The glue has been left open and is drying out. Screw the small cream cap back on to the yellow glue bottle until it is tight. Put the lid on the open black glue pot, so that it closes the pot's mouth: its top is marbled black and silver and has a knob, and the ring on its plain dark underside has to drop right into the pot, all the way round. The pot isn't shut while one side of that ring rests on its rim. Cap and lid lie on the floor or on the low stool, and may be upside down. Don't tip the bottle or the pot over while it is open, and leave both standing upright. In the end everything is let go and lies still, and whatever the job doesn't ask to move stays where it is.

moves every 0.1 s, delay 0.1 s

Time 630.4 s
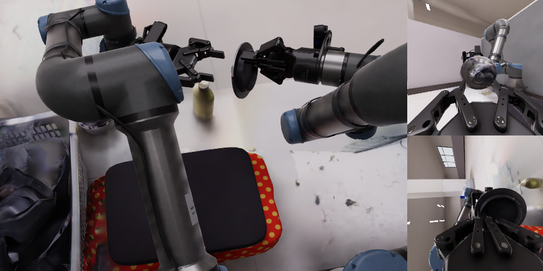C559 R518696416408520534519598493006 L507711421592479466465500406070

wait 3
L503500498
L507499497
L510498496
L510498496
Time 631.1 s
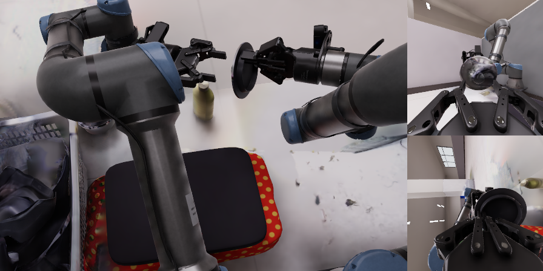C559 R518696416408520534519598493006 L508711420592479466465499406070

L509499496501500500495
L509499496501500500495
L510498496500500500495
L510498496
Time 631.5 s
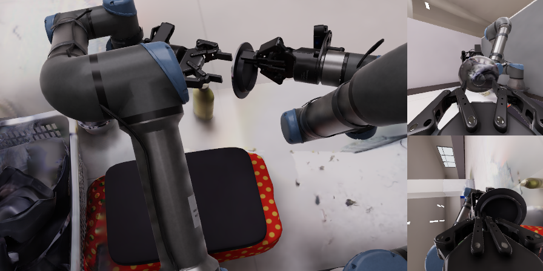C559 R518696416408520534519598493006 L512710419592480465465500406066

L510498496
L509498496
L509497496
L509497496
